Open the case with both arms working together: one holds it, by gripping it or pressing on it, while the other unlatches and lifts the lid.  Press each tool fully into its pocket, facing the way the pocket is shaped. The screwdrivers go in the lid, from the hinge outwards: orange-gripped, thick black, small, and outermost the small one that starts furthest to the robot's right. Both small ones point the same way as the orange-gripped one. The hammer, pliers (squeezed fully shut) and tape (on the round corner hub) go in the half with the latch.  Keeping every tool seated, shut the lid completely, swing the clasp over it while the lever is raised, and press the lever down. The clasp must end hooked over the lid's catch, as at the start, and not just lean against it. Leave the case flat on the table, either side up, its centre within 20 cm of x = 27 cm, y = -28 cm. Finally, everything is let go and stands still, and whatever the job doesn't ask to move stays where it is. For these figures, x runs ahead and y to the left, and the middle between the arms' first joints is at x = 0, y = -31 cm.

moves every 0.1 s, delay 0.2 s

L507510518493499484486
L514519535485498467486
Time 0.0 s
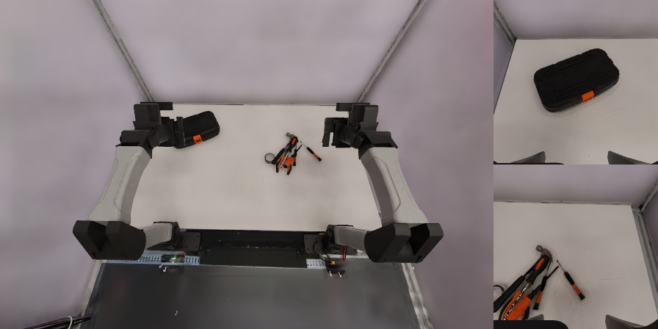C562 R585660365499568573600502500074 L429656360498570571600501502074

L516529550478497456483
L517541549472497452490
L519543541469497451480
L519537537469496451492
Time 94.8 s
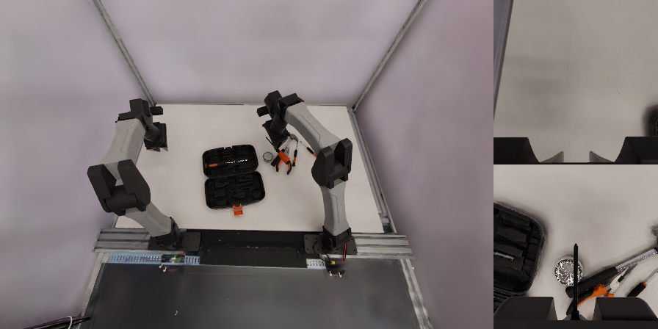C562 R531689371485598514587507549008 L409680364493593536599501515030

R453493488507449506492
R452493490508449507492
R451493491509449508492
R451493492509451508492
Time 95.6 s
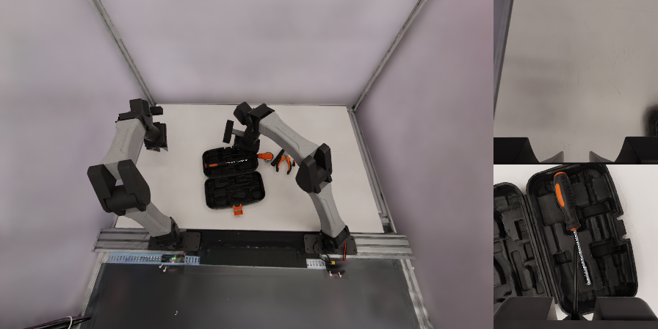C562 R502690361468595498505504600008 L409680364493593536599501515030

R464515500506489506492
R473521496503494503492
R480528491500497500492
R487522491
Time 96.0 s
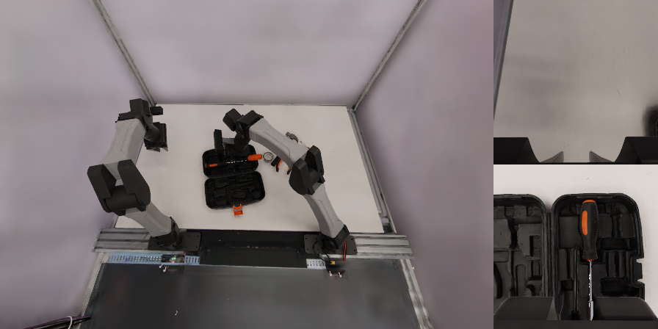C562 R491695358464593495485500599008 L409680364493593536599501515030

R491513495
R493502498
R495496500
R495496499
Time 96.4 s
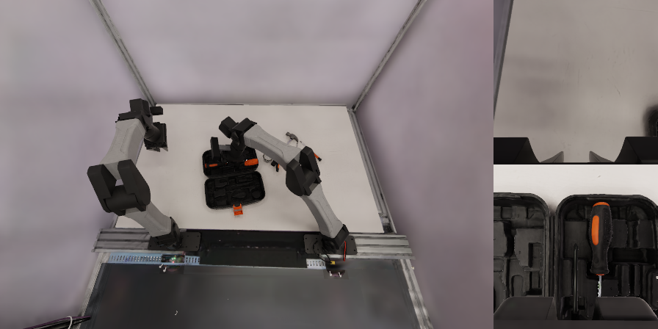C562 R488702356465593492482502598008 L409680364493593536599501515030

R496496498
R497496498
R497496498
R498496499
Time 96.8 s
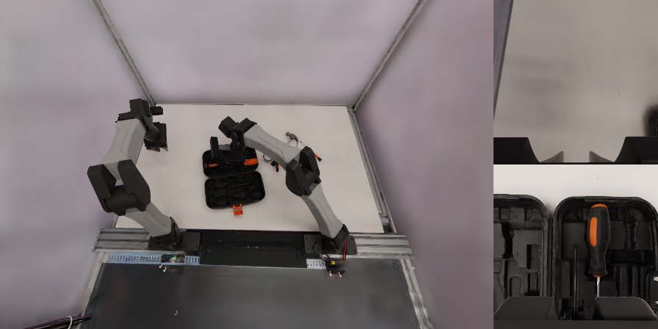C562 R487702356465593493482501598008 L409680364493593536599501515030

R499496500
R500496501
R500496502
R500497502
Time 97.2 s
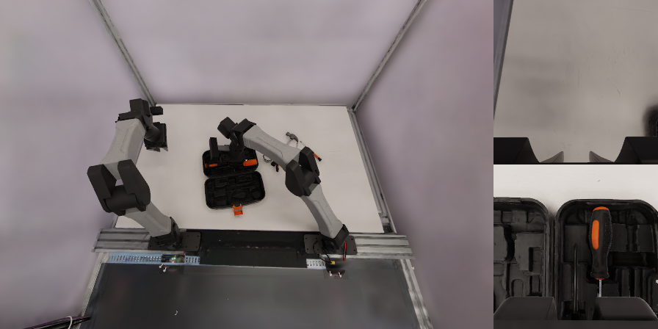C562 R487702356465593493483501598008 L409680364493593536599501515030

R500497502
R500497502
R500497502
R500497502
R500497502
R500497502
R500497502
R500497501
R500497501
R500497501
R500497501
R500497501
R500498501
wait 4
R501504500500499499492
R501507500499499498492
R501509500499499497492
R501512499498499497492
R503519496496499495492
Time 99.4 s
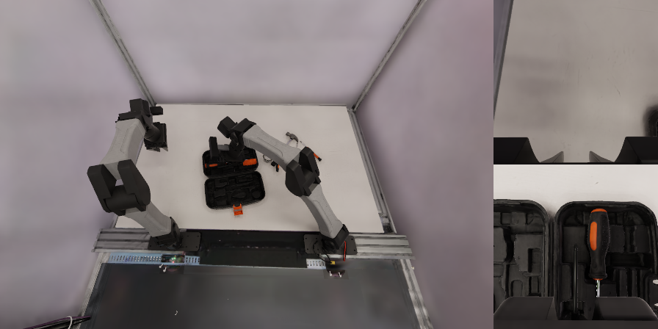C562 R486701356463593494483500599008 L409680364493593536599501515030

R506523494495499494492
R506526494495499494492
R507529493494499493492
R507529493494499493492
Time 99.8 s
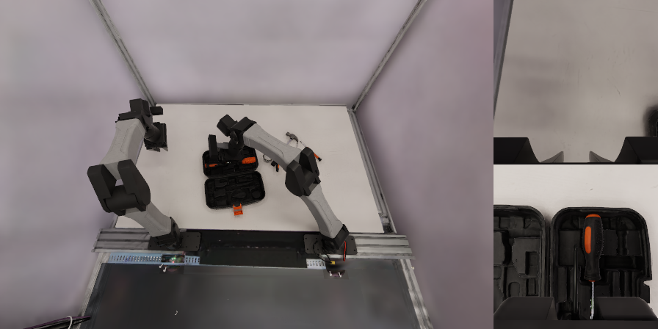C562 R485700357462592495483498599008 L409680364493593536599501515030

R507528493494499493492
R506525494495499494492
R506522494495499495492
R506521494496499495492
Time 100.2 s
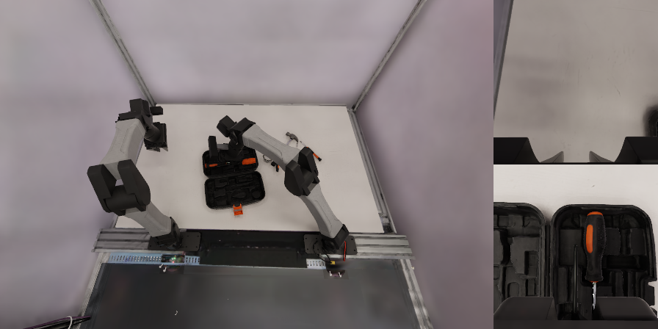C562 R485702357463593494483500599008 L409680364493593536599501515030

R506521494496499495492
R506520495496499495492
R505517495496499496492
R505511495497499497492
R503503497
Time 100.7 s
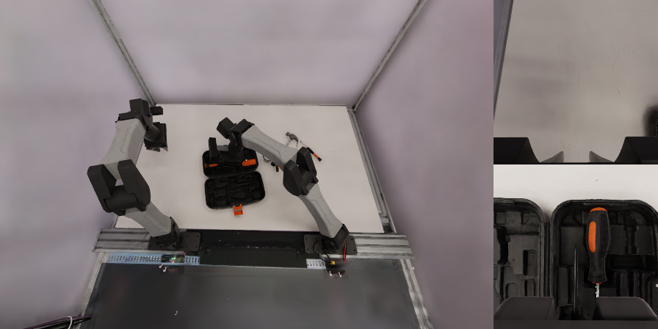C562 R486705356465594492483502598008 L409680364493593536599501515030

R501499498
hold
hold
hold
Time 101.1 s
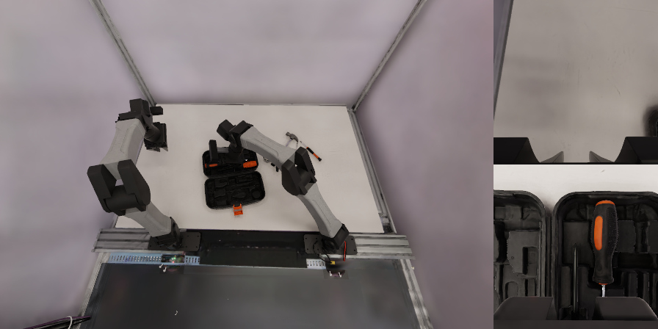C562 R487707356467594490482504598008 L409680364493593536599501515030

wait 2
R501498501
R501498501
R501498501
R501498501
R501498502
R501497502
R500497501
R500497501
R500497501
R500497501501500500514
R500497500501500500509
R499497500501500500509
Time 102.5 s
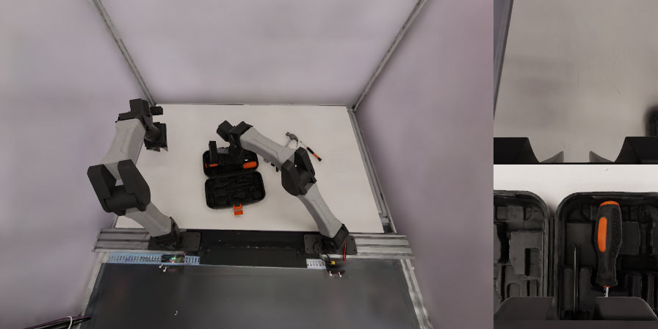C562 R487708355468594489482505598008 L409680364493593536599501515030

R500497501501500500495
R499497502
R499497502
R499497501
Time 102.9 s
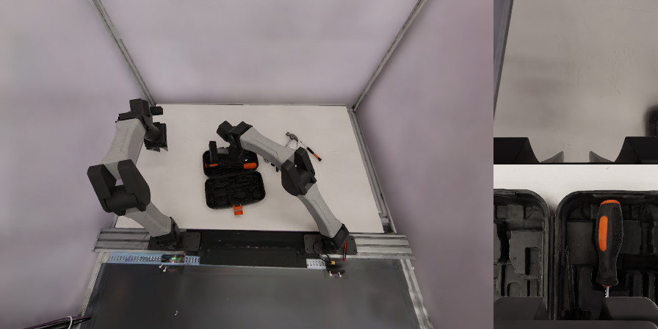C562 R487708355468594489482505598016 L409680364493593536599501515030

R498497501
R496483502503500504500
R494469503505500506500
R492457503507500508500
R491451503508500509500
R492464502506500507500
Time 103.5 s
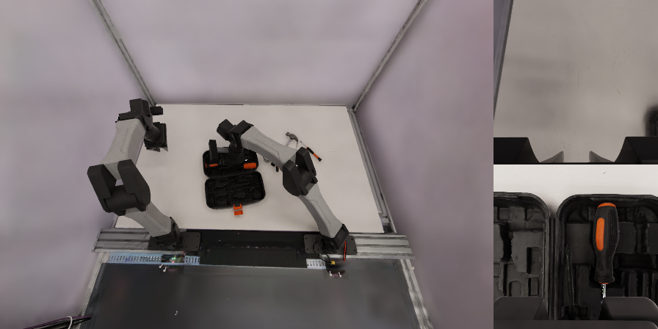C562 R487704355467594492482502598016 L409680364493593536599501515030

R493480501503500504500
R494493500501500502491
R495499499500500501491
R496500499
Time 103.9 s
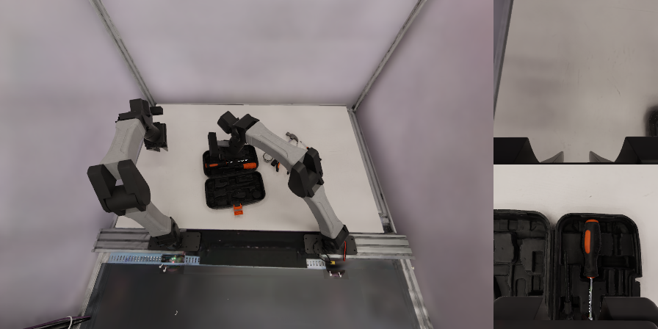C562 R485693357460592497482495598012 L409680364493593536599501515030

R495500499500500501506
R495500499
R496500499
R496500499
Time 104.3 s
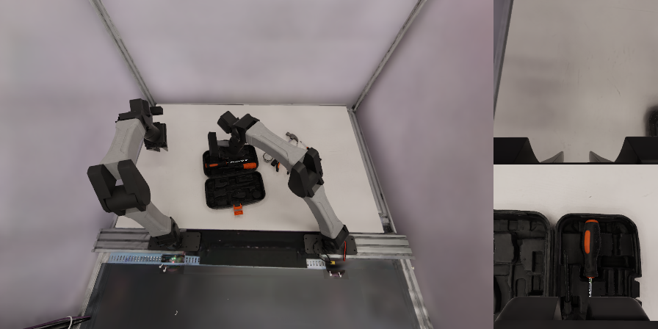C562 R485693357460592497482495598004 L409680364493593536599501515030

R497513499498500498500
R499525499496500496500
R501536499494501494500
R504548497492501491500
